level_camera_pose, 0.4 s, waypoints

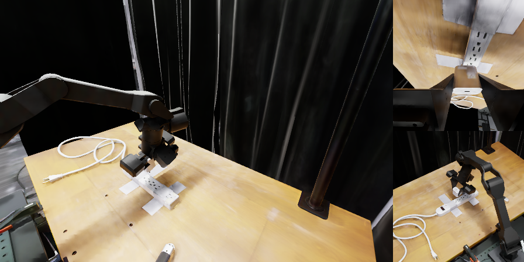R -166 346 452, -26 92 29, -51 13 -85, 38. Camera 438, 0 44 90, 100 0 0
R458587363474592529449513415038

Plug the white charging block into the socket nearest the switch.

R457591359466590527437499422027
